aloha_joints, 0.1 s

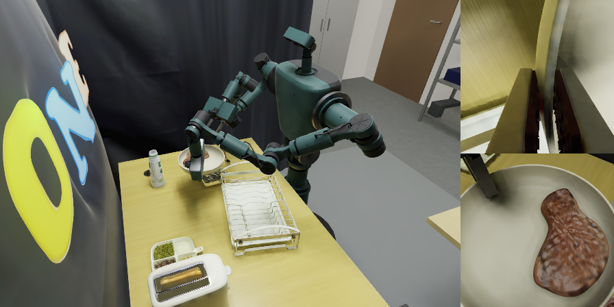R joints 152 -100 35 118 18 -113 -135, 409 -97 308, 65 36 -67, 49 -87 0, 85. L joints -147 -121 113 -56 -23 106 -24, 490 32 183, -14 -34 -93, -35 -86 37, 6. Camera 713 1007 962, -28 -77 -56, -94 34 0
[-2.568, -2.104, 1.977, -0.979, -0.404, 1.856, -0.418, 0.07, 2.648, -1.742, 0.616, 2.058, 0.308, -1.981, -2.361, 0.99]

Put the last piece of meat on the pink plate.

[-2.568, -2.104, 1.977, -0.979, -0.404, 1.856, -0.418, 0.00, 2.630, -1.706, 0.693, 1.886, 0.392, -1.831, -2.522, 0.88]
